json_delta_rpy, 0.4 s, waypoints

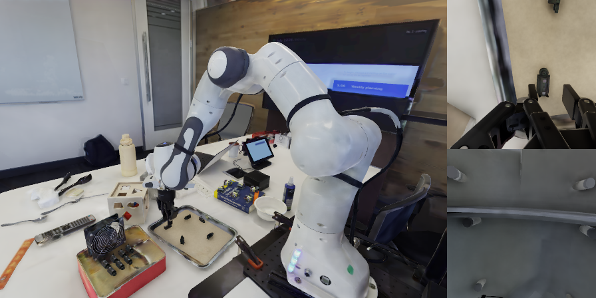R 554 92 45, -1 0 -100, -100 -1 1, 33. Camera -131 487 664, 65 -68 -35, -70 -71 6

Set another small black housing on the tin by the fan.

{"arm": {"position": {"x": 4.7, "y": 1.9, "z": -12.9}, "rotation": {"roll": 0.0, "pitch": -0.3, "yaw": -0.6}}}
